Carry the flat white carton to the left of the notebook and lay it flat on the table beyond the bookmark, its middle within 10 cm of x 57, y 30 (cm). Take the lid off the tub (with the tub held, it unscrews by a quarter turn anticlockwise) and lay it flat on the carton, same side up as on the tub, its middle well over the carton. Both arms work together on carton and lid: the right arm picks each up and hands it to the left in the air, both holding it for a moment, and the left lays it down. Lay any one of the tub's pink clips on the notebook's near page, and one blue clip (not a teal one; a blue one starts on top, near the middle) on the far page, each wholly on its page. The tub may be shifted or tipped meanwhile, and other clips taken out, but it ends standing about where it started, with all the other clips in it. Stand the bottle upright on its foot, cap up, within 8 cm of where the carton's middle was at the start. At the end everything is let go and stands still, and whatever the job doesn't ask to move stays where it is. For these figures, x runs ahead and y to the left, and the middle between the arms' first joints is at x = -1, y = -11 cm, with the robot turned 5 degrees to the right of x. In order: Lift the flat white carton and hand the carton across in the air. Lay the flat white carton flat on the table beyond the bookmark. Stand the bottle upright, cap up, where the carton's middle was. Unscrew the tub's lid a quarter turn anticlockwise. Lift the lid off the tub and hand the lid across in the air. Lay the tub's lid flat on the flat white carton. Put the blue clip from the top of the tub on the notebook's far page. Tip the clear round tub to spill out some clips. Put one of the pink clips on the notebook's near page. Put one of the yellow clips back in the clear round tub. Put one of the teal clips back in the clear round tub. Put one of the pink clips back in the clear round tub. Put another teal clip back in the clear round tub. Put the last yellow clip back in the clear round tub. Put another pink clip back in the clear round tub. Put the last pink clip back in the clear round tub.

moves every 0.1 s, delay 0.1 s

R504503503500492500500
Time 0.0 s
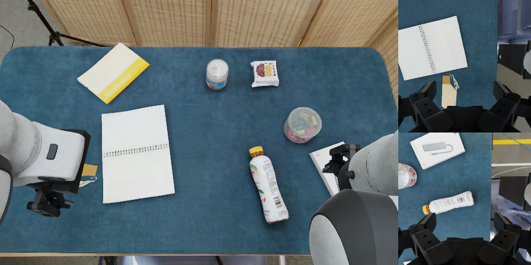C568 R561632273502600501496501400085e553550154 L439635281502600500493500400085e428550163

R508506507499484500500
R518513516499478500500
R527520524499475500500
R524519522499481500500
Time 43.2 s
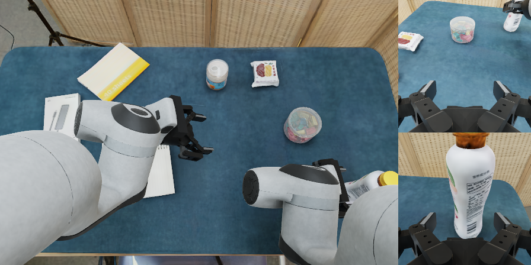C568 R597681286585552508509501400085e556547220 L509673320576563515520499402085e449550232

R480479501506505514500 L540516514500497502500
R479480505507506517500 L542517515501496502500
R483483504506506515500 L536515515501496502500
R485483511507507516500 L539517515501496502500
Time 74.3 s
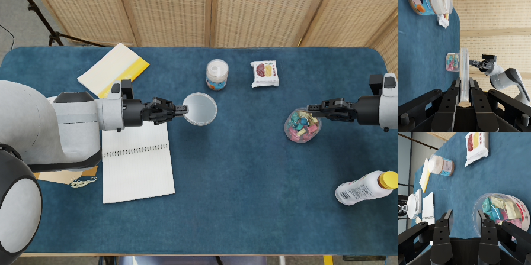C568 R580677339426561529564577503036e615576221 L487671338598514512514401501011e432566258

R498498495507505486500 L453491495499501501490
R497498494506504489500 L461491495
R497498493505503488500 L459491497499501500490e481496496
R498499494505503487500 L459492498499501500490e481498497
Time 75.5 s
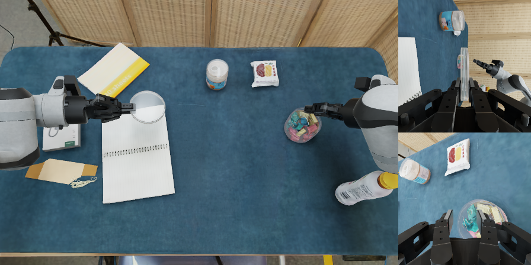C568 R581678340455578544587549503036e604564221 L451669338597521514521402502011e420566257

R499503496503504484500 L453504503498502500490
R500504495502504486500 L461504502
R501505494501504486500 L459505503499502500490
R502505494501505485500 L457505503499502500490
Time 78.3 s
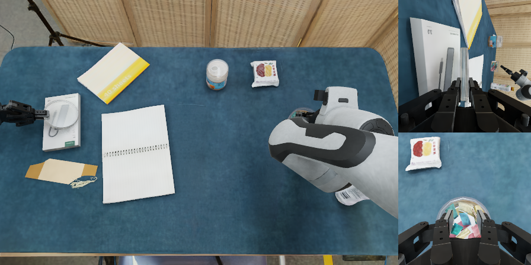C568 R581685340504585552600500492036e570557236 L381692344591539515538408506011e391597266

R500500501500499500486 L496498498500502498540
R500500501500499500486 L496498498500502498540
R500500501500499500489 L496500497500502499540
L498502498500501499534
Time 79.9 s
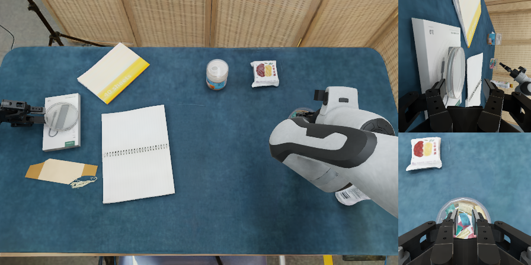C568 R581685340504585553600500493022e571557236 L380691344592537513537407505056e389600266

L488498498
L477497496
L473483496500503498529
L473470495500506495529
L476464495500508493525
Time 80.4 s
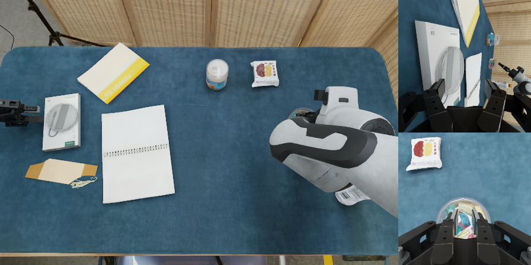C568 R581685340504585553600500493022e571557236 L376687343593535512535406505070e387601264

L483472498500507495516
L490478500500507496506
L497483500500506496500
L500484501500506496500
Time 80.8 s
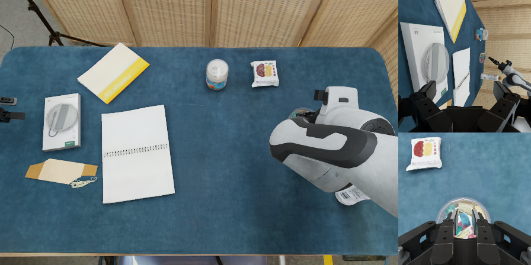C568 R581685340504585553600500493022e571557236 L372676342595530507530405503085e383603262

L500486500500505497500
L499488500500504497500
L497491499501503498500
L497493499501503498500
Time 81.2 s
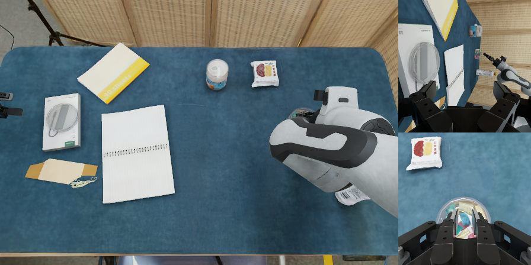C568 R581685340504585552600500493022e571557236 L373671342596528504528404502085e382604262

L497494499501503498500
L498494499500503498500
L498494499500503498500
L498496499
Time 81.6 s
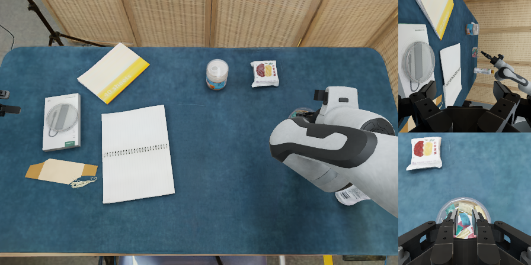C568 R581685340504585553600500493022e571557236 L373668342596527502527404501085e382605262

L497499499
L497502499
L497503499
L498503499
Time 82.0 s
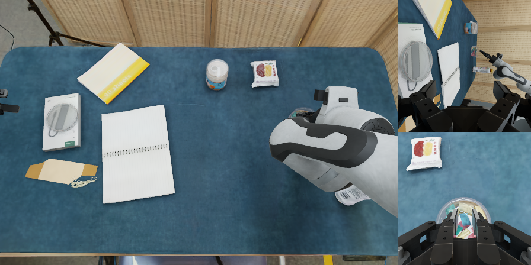C568 R581685340504585552600500493022e571557236 L373667342596526501526404501085e381606262

L498503499
L498503500
L498502500
hold
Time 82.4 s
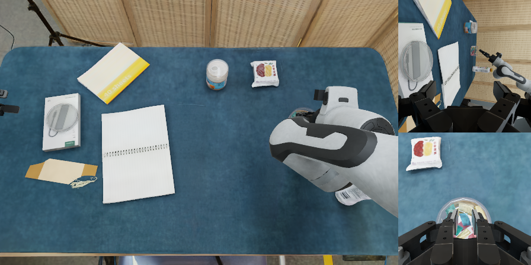C568 R581685340504585552600500493022e571557236 L372668342597526501526403501085e381607262

hold
hold
hold
hold
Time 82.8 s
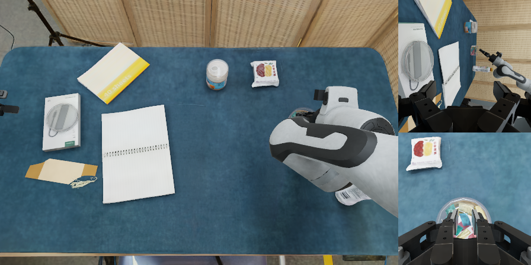C568 R581685340504585552600500493022e571557236 L372668342597526500526403500085e380608262

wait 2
R501501502500493500500
R500502503500486500500
R501506503500481500500
R503509502500478500500
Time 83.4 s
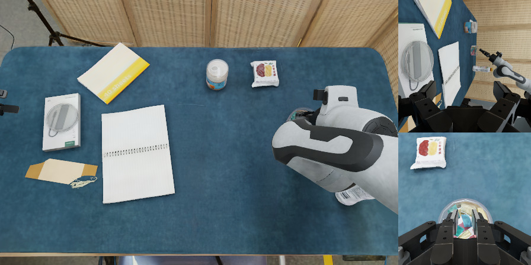C568 R581685340499585553600500502022e576558235 L372668342597526500526403500085e380608262

R503513502500483500500
R500515503500489500500
R497515504501494500500
R492514504501495500500
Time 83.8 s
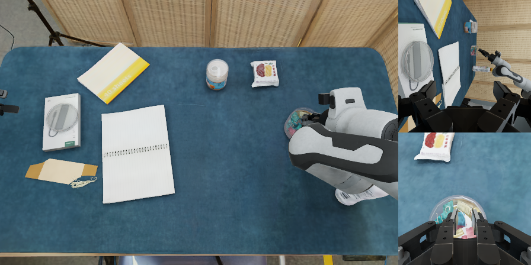C568 R583689340492585551599501513022e585560234 L372668342597526500526403500085e380608262

R493512503501496499500
R495510503501497499500
R497508503502498498500
R498508504502498498500
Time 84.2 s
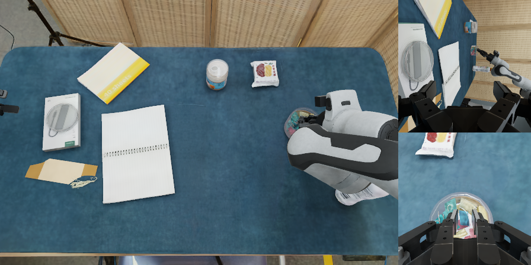C568 R582692340490586551599503515022e587562236 L372668342597526500526403500085e380608262

R499509503502498498500
R499509503502498497500
R500507503502498497500
R500505503502498497500
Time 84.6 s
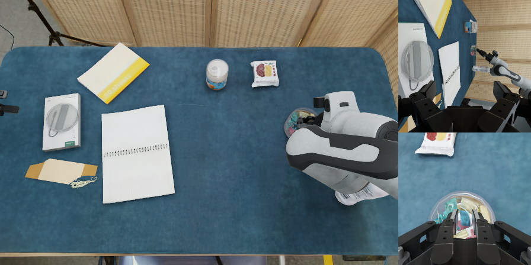C568 R581693340490585551599503514022e588564237 L372668342597525500525403501085e380608262

R500504502501497497500
R500504502501497497500
R500504501501498497500
R499504501
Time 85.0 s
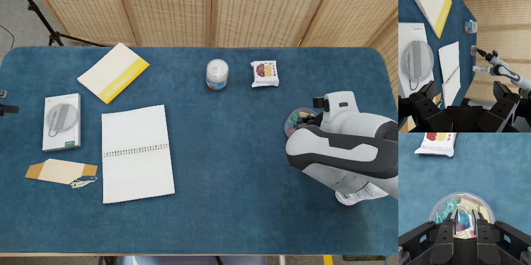C568 R582693341491585552599501516022e588564237 L372668342597525500525403501085e380608262

R499504500
R499504500
R499504499
R499504499
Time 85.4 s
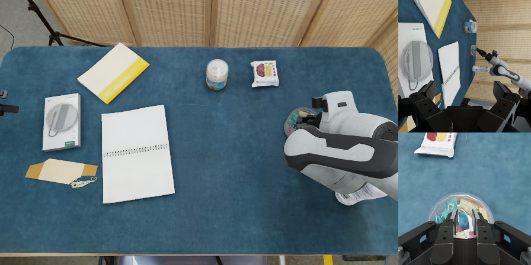C568 R582693341492585552599500516022e587564238 L372668342597525500525403501085e380608262

R499504499
R499504499
R499504499
R499504498
R499505498
R499505498500500501478
R499505498500500501478
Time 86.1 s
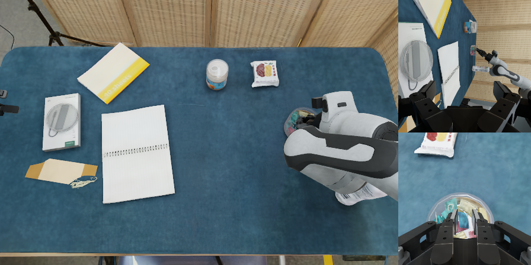C568 R582693341492585552599499516019e587564238 L372668342597525500525403501085e380608262

R499505497500500501481
R498506497499500501486
R498506497499500501486
R498506497499500501486
R498506497
R498506497
R498506497
R498505497
R498506497
R498506497
R498497497
R498488497
R498479497
R498471497
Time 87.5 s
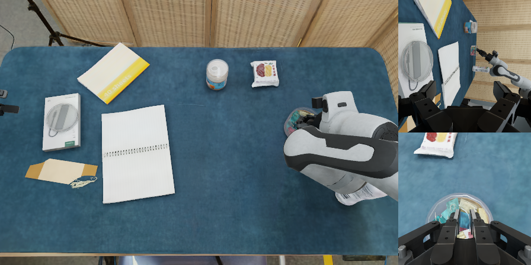C568 R582693342492585553599499516014e587564237 L372668342597526501526403501085e380608262

R499472497
R500475495
R501481493
R500486492
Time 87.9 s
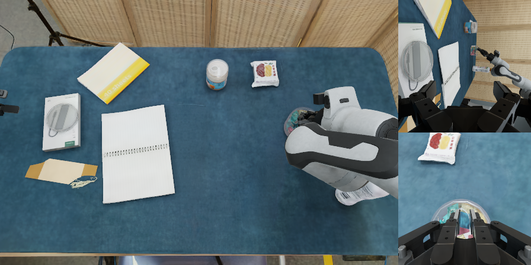C568 R581689343491584553598499517014e586562236 L372668342597526501526403501085e380608262

R500488492
R499489492
R500489492
R500491492
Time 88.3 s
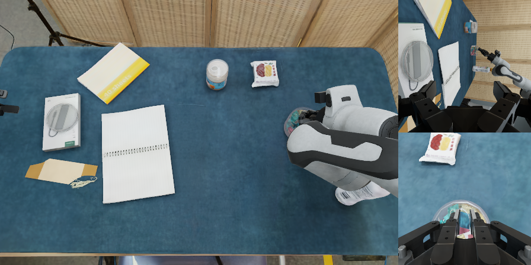C568 R581687342491585552599500517014e586561234 L372668342597526501526403501085e380608262

R499495493
R499499496
R499501498
R499502501
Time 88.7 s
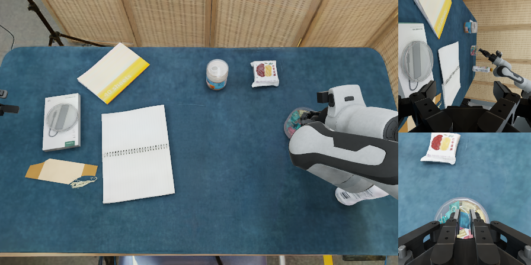C568 R581685340491585552599500516014e584559232 L372668342597526501526403501085e380608262

R500502503
R500501503
R500501503
R500501503
R500501503
R500501503
R500501503
R500501503
R485489503499502501490
R470476503496505502490
R457473502494508503490
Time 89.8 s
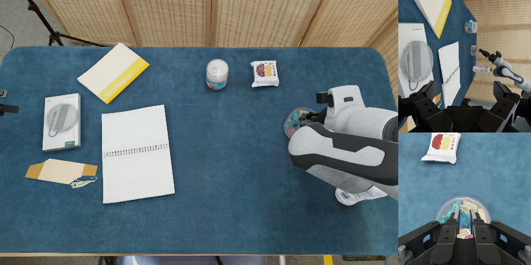C568 R579685341491585551599502515014e581558232 L372668342597526501526403501085e380608262

R451471499491510504490
R451472497490512503490
R468478495493510502490
R470482495494510502490
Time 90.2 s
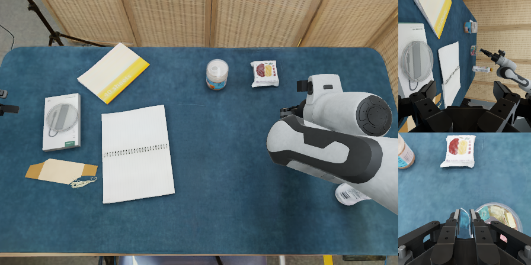C568 R563679341491589544600507507014e569554231 L372668342597526501526403501085e380608262

R470487495494510502490
R464490494493511503490
R471491496494508502490
R467491497495507502490
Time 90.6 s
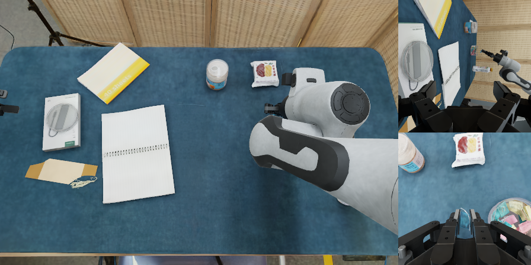C568 R552678340492591540599510497014e560552230 L372668342597526501526403501085e380608262

R466491497495508501490
R462491497494509501490
R470491498495507501490
R467491498495507501490
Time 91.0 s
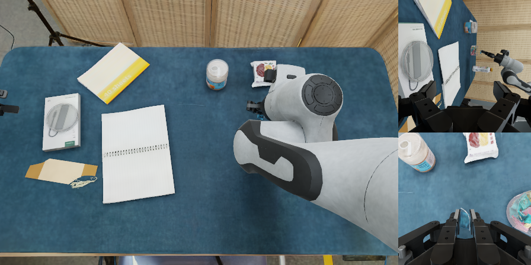C568 R541677340493593536599511490014e555551229 L372668342597526501526403501085e380608262

R466492499495507501490
R461493499495508501490
R470493499496506501490
R467495500496507500490
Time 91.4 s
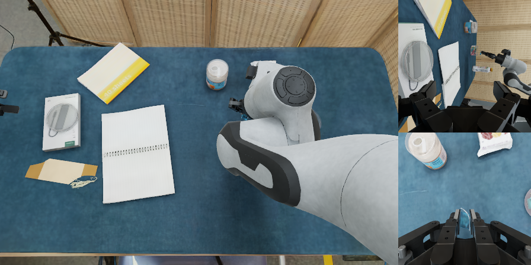C568 R530676339493594532598513483014e551551229 L372668342597526501526403501085e380608262

R466496501496507500490
R460498501495508500490
R468499503496506500490
R466501504496507500490
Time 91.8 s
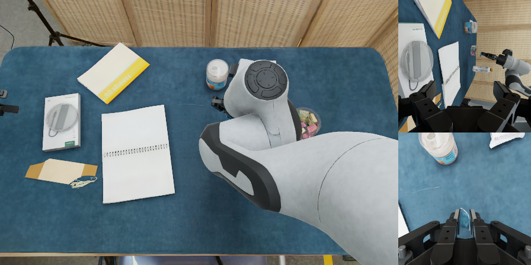C568 R519675338494596528596513476014e548552229 L372668342597526501526403501085e380608262

R465503505496507500490
R459504505496508500490
R467503505497506500490
R465503505496506500490
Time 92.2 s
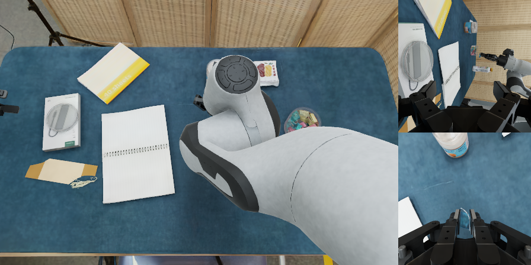C568 R508676337495597525594513469014e544553231 L372668342597526501526403501085e380608262

R464504505496507500490
R459504505495508500490
R467504506497506500490
R464505505496507500490
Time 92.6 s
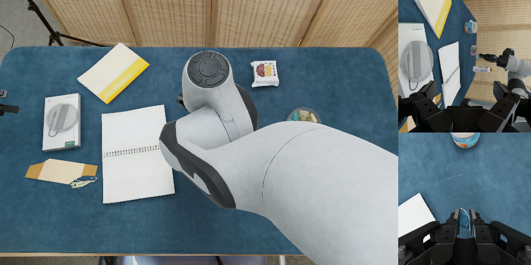C568 R497677337495598522592513463014e540555233 L372668342597526501526403501085e380608262

R462506505496508500490
R456507505495509499490
R464505506496506499490
R462507506496506499490
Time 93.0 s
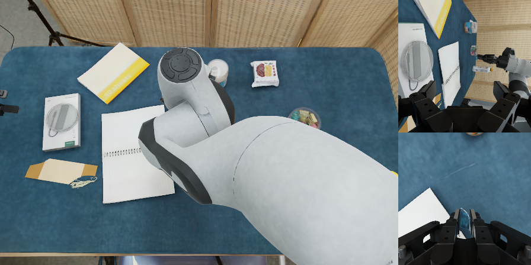C568 R486678337496598518589512456014e536558236 L372668342597526501526403501085e380608262

R461508506496508499490
R456510506495509500490
R464508505496507500490
R461510505495507500490
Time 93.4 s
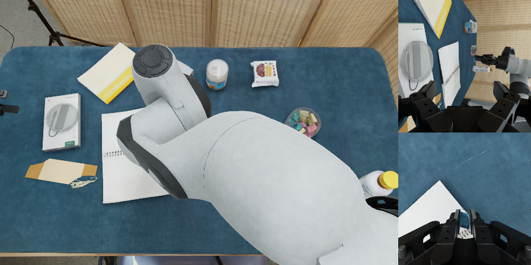C568 R475680337497599514585510449014e531563239 L372668342597526501526403501085e380608262

R459511505494509500490
R453513504493511500490
R460510504494508500490
R457514503493510501490
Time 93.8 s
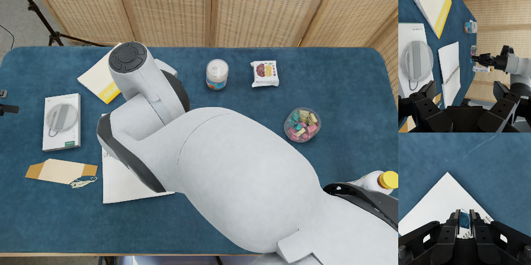C568 R466683337500600510581506442014e525568243 L372668342597526501526403501085e380608262

R455517503492512501490
R454519503491513501490
R457523503493510501490
R462525503495506501490
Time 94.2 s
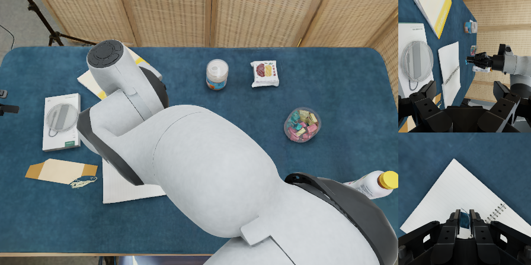C568 R456688337501600503574501433014e520576247 L372668342597526501526403501085e380608262

R468524503496504502490
R476518502497502502490
R482515502497502502490
R486511501497501502490
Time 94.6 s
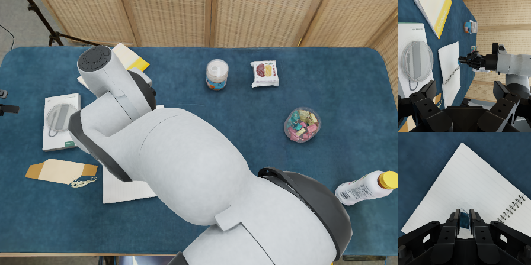C568 R450696337502600502573500431014e516583250 L372668342597526501526403501085e380608262

R488509499498501502490
R489509498
R489506498
R489508498
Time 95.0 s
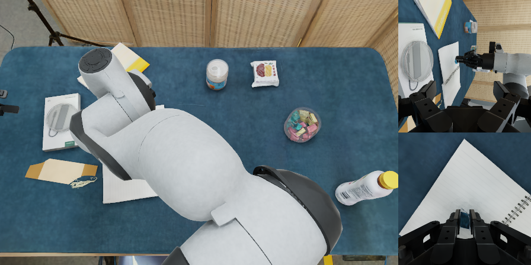C568 R450698338502600501572500431014e515585251 L372668342597526501526403501085e380608262

R489511498
R489514498
R489514498
R489514498
R489514497
R489514497
R489514497
R489514497
R489514497
R489514498
R489514498
R489514497
R489514497
R489514497
R489514497
R489514497
R489515497
R489516497
R489517497
R489518497
R489518497498501502514
R489518497498501502511
R489518497498501502511
R489515498
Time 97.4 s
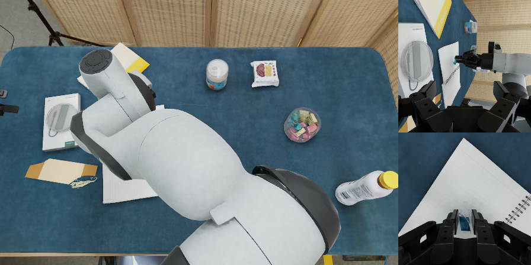C568 R450700337502600500572498431025e515587251 L372668342597526501526403501085e380608262

R488507500
R489500502
R492498501
R495498500
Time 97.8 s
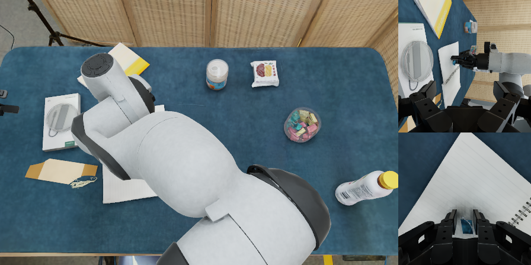C568 R448703337501600499571499430025e514589252 L372668342597526501526403501085e380608262

R498498501
R500498501
hold
R503482500499500500500
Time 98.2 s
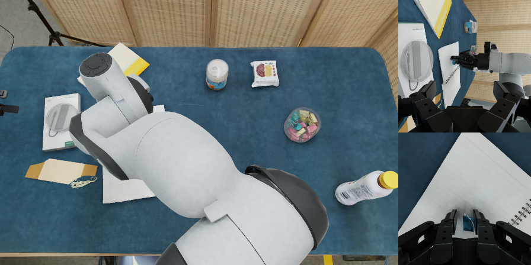C568 R447702337500600499571500430025e513589252 L372668342597526501526403501085e380608262

R506464500498501501500
R519457498494507504500
R534453494489512506500
R548460490487514507500
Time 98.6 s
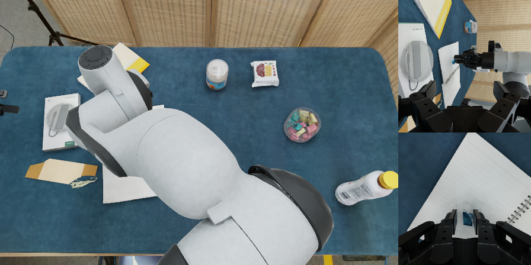C568 R447695339495600497567501426025e516586252 L372668342597526501526403501085e380608262

R557468486487513507500
R558476481488511507500
R557481476489510506500
R555482473489508506500
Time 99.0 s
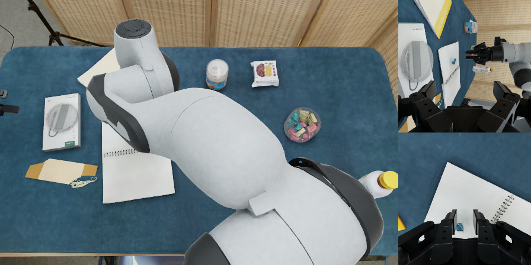C568 R463688342486598489555499416025e525579252 L372668342597526501526403501085e380608262

R553482472490508506500
R540484473492505504500
R540485473493504504500
R541485473493504504500
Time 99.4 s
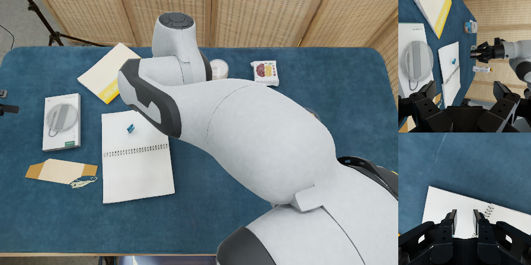C568 R476685340480597485547496412025e533573251 L372668342597526501526403501085e380608262

R546485473493505505500
R538487476494504503500
R541487476494504504500
R542487475494504504500
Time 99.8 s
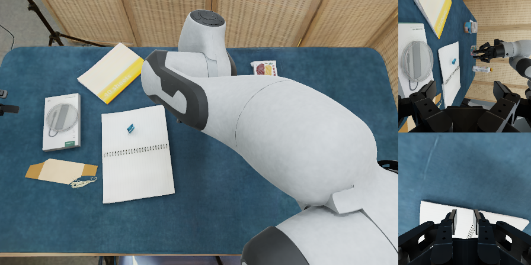C568 R487683339475595483540494409025e538569249 L372668342597526501526403501085e380608262

R546487474493505505500
R537488476494503504500
R540488476494503504500
R541488476495504504500
